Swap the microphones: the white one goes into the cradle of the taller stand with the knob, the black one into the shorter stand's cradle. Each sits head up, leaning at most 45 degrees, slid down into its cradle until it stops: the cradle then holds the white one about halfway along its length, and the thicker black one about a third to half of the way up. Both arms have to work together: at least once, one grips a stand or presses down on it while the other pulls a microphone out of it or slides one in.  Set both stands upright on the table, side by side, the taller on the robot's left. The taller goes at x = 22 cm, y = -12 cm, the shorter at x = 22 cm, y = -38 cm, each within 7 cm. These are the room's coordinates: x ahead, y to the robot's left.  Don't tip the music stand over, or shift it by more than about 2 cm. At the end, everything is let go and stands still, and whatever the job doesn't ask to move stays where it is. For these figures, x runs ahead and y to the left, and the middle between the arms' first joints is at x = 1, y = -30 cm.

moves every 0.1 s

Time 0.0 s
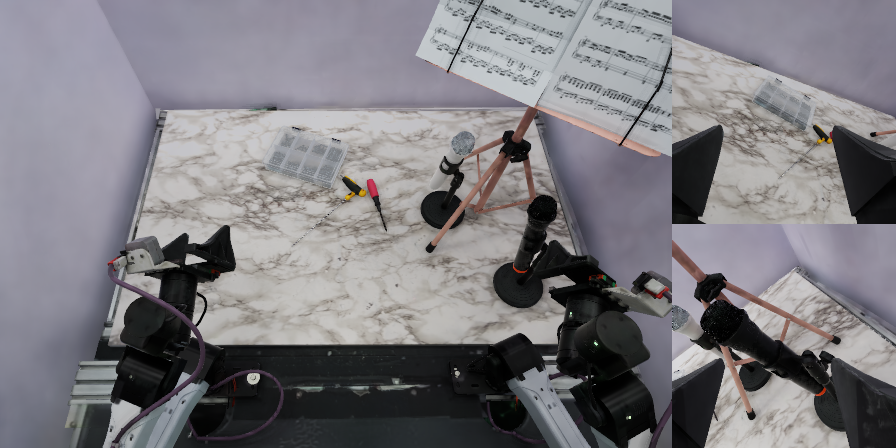C560 R603672330542501591581545462090 L440675344500487599590457495090

R499503500496499495500 L503501501499503504500
R498506501492498489500 L505503502498506508500
R498510501485496481500 L505505504497508513493
R498512502479495476500 L506507505495510516493
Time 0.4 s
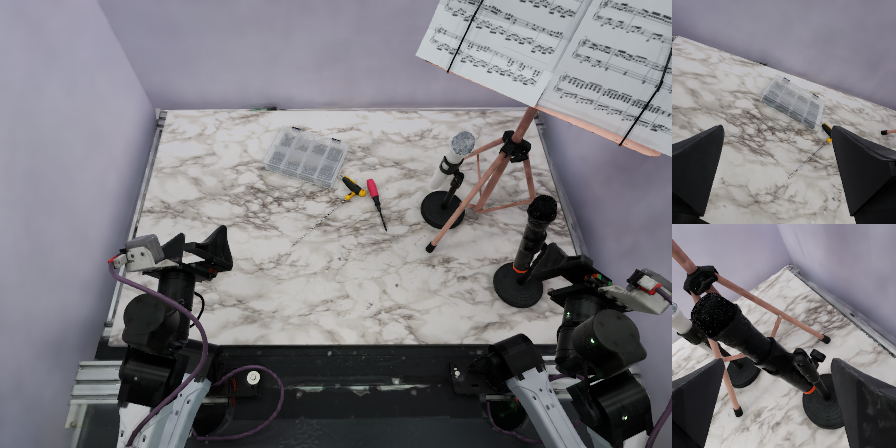C560 R604674330542504591584535459090 L438677345499490599593462497086

R498514503473493472493 L506507505494513518489
R500512502470493470493 L505506503494514518494
R503511500469493469492 L503502499496515517491
R505512499467492470500 L506498495498518516494
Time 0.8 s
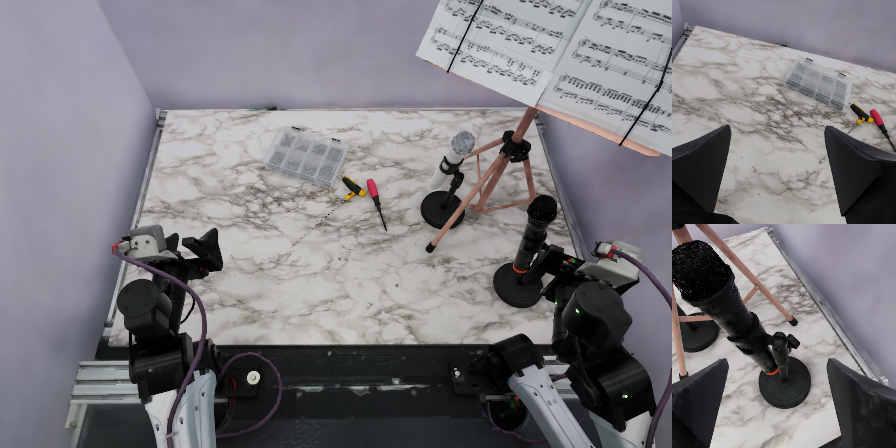C560 R603679332539518590592503460083 L434682347500499600596474500077

R507512497466489472494 L505497493499518513491
R508512496465487474495 L504497492499517511494
R507510496465481478492 L505497493500515508494
R496508502465470483495 L505495494500514507500
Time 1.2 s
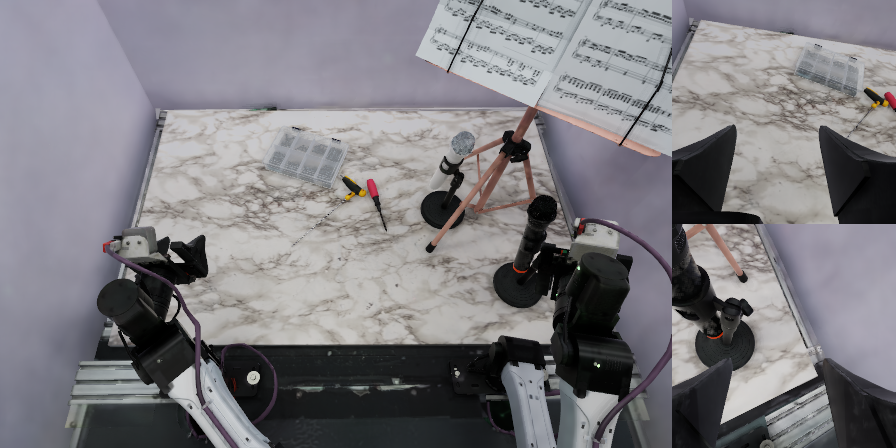C560 R610685329548544576587464466075 L428685346505504600598481496067

R488508508467460489492 L506493496501511505500
R487508510470458494494 L505493497501508504500
R488509510478458501490 L507491498502507504500
R488508512484458507494 L506490498502505504500
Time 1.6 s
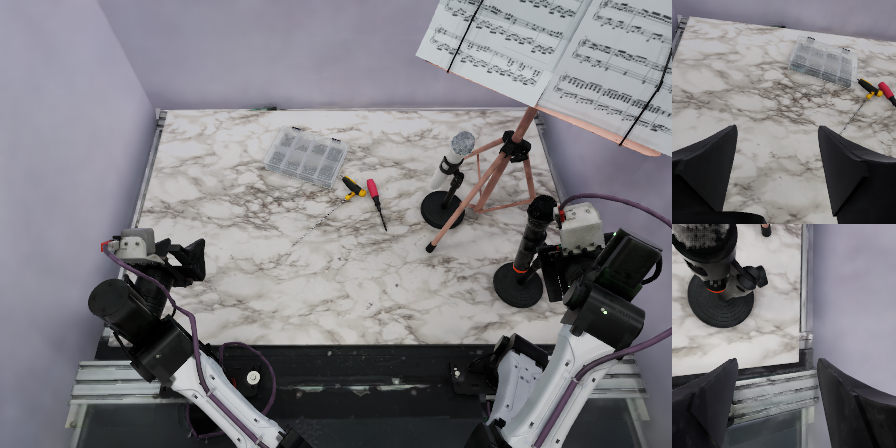C560 R610689329527569568591458506065 L429686345511505599598481491067

R486508516495459515491 L504490499502504504500
R484506519503461520494 L503490499502503504500
R486503522514468525491 L503490499502502503500
R488498524521474527495 L502490499502502503500
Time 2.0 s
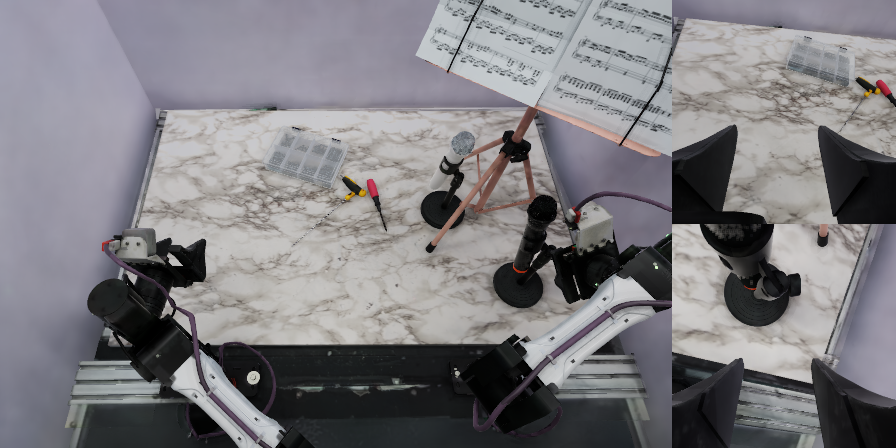C560 R611696332492574566593481533056 L429685345512505599598483489067

R492493522524483525494 L502491500502502503500
R496490520525490522500 L501495500
R497488516520495515500 L500498500
R496487512516498511500
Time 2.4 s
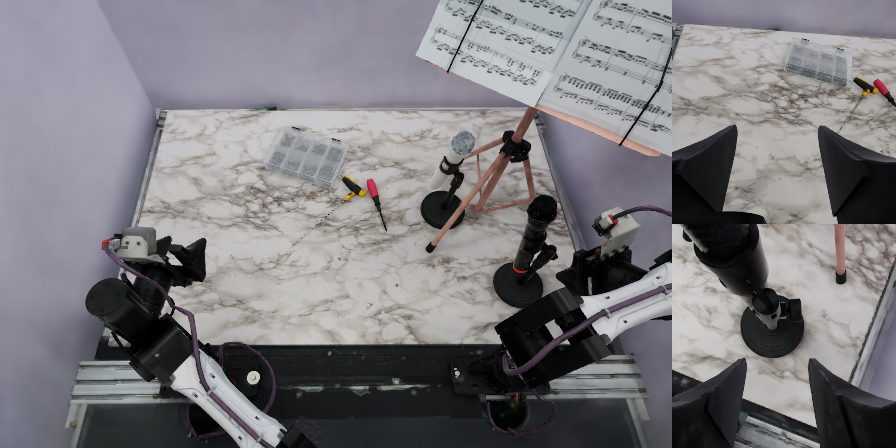C560 R613698337471560575592497538052 L430683345514504599598484487067

R493488509511498507500
R493489506508499505500
R493489505506500504500
R493490504505501504500
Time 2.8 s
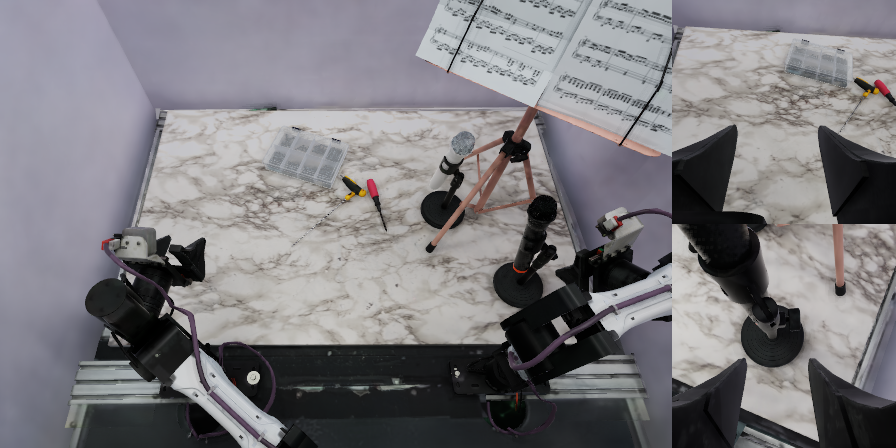C560 R613698338469556576592497540052 L430683345514504599598485487067

R494490503505501504500
R494490503505501504500
R495492502504501503500
R496494502503500502500
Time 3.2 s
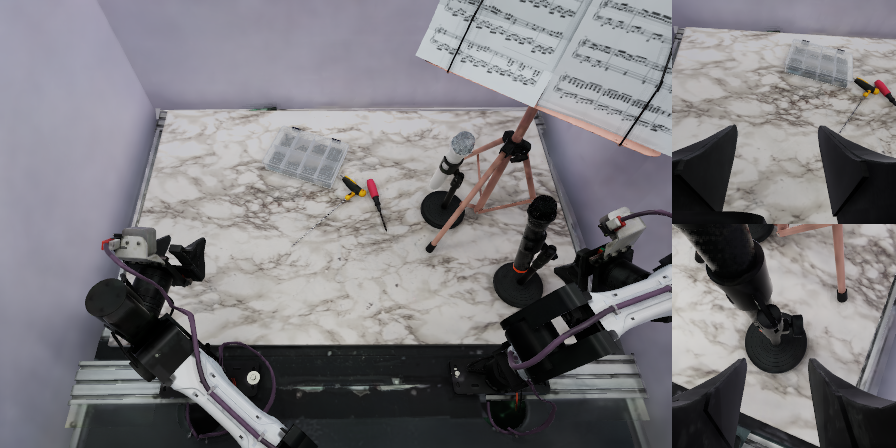C560 R612696338467553578592499539052 L430683345514504599598485487067

R498495501
R500497501
R501498500
hold
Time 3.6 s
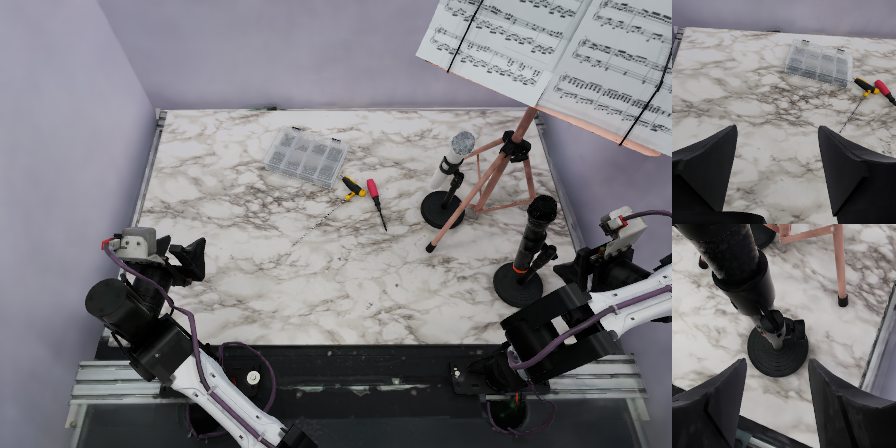C560 R611695339467551579592499539052 L430683345514504599598485487067

hold
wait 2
R501500505502500500495
R501499511506500500495
R499500518509499501492
